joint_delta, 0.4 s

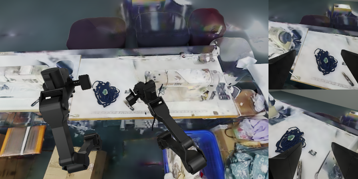R joints 27 56 37 -6 -7 -7, 297 -39 219, 76 51 -42, 58 -81 6, 57. L joints 10 61 98 -73 0 -1, 244 254 405, 79 15 -59, 19 -98 0, 86. Camera -118 -40 973, 47 1 -88, -2 -100 -2

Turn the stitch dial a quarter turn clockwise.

R437361456500516624499
